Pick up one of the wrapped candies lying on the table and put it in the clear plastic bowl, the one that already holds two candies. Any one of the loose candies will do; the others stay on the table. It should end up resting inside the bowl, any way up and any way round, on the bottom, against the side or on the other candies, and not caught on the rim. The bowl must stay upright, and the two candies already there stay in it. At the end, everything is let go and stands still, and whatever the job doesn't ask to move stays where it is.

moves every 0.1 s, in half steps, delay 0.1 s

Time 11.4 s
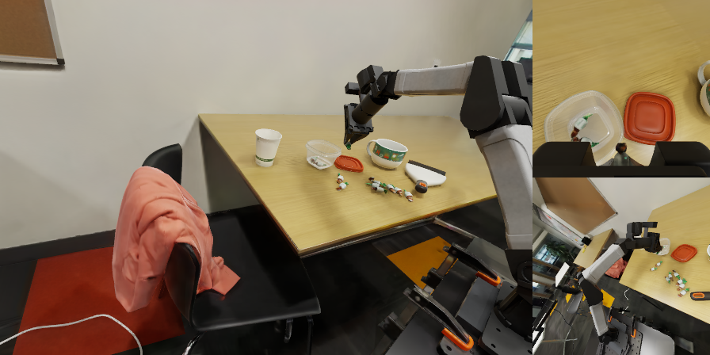C530 R580577454495577564599497512016

R450494533509486509500
R450480537512488509500
R448470538516488512500
R448466538516488512500
R452472534513488511500
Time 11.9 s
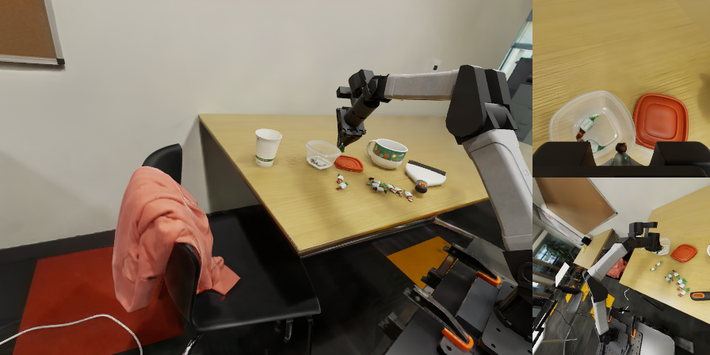C530 R576579456494577564599495515016

R455476534513490511500
R456480532513490511500
R459482525510490510500
R462480526510492510500
R465476524510492510500
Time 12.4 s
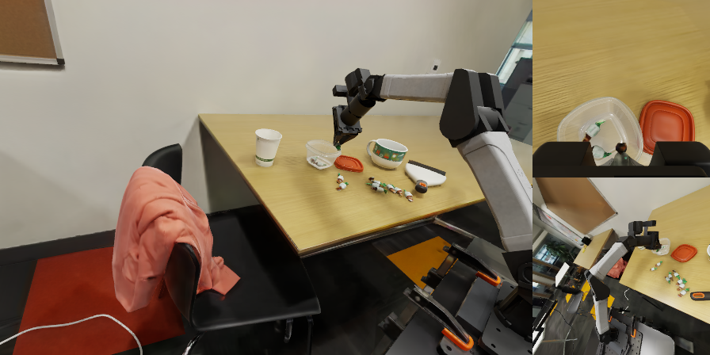C530 R574579458492576565598495518016

R469474522510494510500
R471476521510494510500
R471476521511494512500
R474478519510494510500
R479484516508496509500
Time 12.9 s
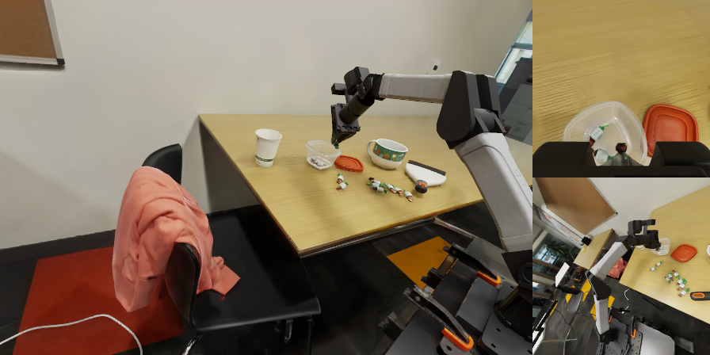C530 R572578459489575566598497520016

R487486514506498506500
R494492510505500504500
R500500504
R502506499
R505508497
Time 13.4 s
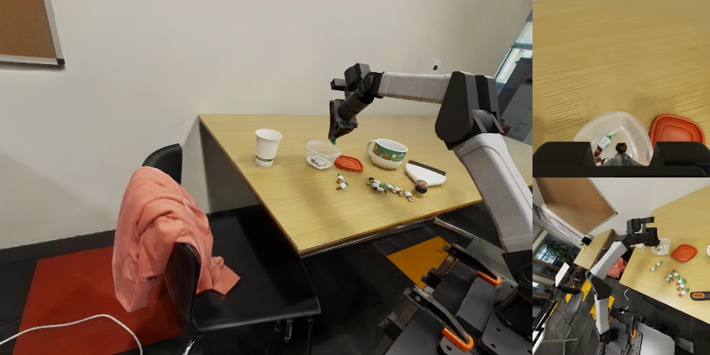C530 R569575461486571569598499521016

R504508495
R504510495
R504508495
R504508495
R504506495
R503504496
R503502498
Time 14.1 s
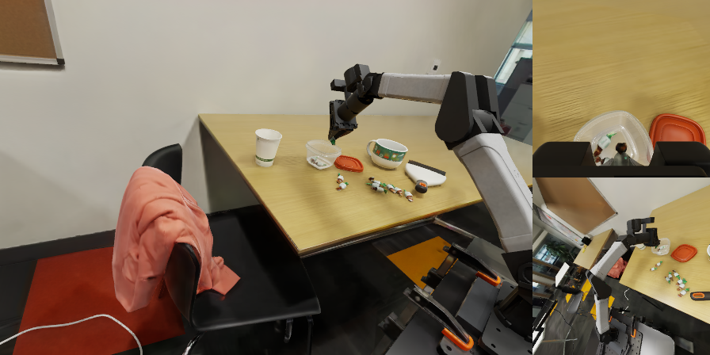C530 R569576461486572568598499521016

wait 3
R491526509
R484548520
R483552523
R481552527
R481534527
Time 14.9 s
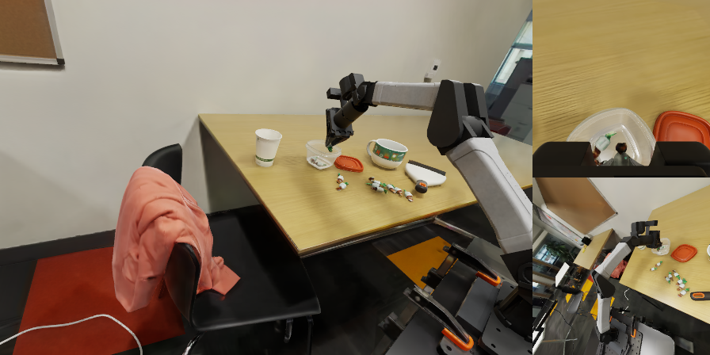C530 R569587462487575564598499521016

R479512532511498503500
R479502532511498503500
R482498529511500503500
R483498528511500503500
R487502518508500502500
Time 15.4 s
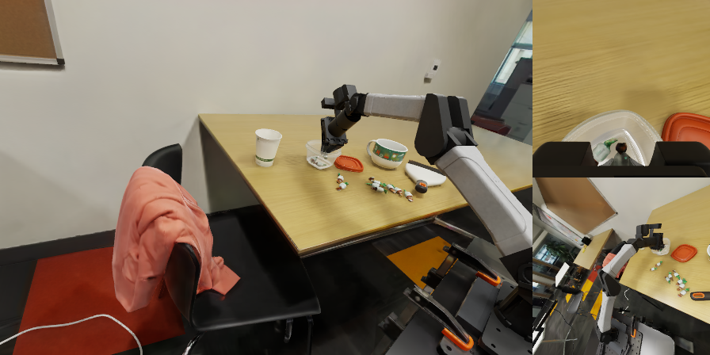C530 R568593465487575565598499521016

R488502520508500502500
R487500521508498502500
R488500523508498502500
R488496520508498502500
R490496515507498501500
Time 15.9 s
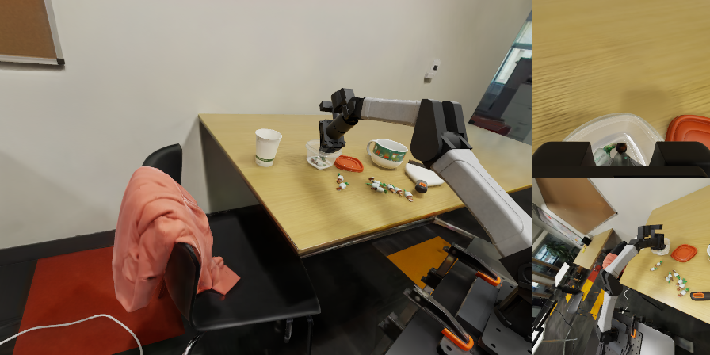C530 R567595466487574566598500521016

R491492512507500501500
R491490512507500501500
R491490512507498501500
R492490511505498502500
R492490511
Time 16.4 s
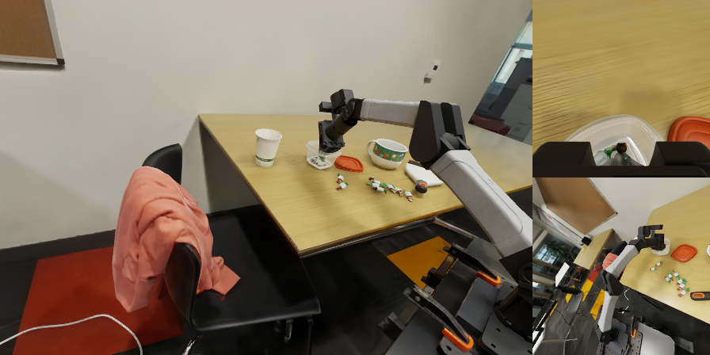C530 R567596467486574566598500521016

R493490508
R496494505
hold
hold
hold
